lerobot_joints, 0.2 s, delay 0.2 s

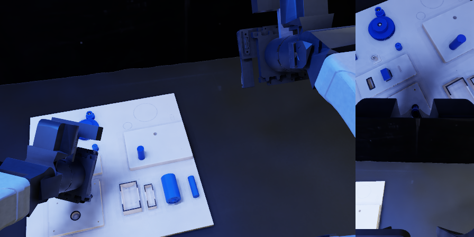R joints 0 72 71 -41 -1 -1, 337 -247 228, 74 2 -68, 2 -100 0, 74. L joints -24 72 36 -19 0 0, 248 137 48, 51 -23 -83, -41 -91 0, 10. Camera -122 5 725, 61 -11 -78, -18 -98 0
{"right_j1.pos": 0.4, "right_j2.pos": 72.3, "right_j3.pos": 70.7, "right_j4.pos": -40.9, "right_j5.pos": -1.0, "right_j6.pos": -0.7, "right_grip.pos": 100, "left_j1.pos": -24.2, "left_j2.pos": 72.3, "left_j3.pos": 35.7, "left_j4.pos": -19.3, "left_j5.pos": 0.3, "left_j6.pos": -0.1, "left_grip.pos": 13}

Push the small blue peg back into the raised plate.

{"right_j1.pos": 0.4, "right_j2.pos": 72.3, "right_j3.pos": 70.7, "right_j4.pos": -40.9, "right_j5.pos": -1.0, "right_j6.pos": -0.7, "right_grip.pos": 100, "left_j1.pos": -26.7, "left_j2.pos": 75.6, "left_j3.pos": 52.4, "left_j4.pos": -35.0, "left_j5.pos": -0.9, "left_j6.pos": -1.2, "left_grip.pos": 0}
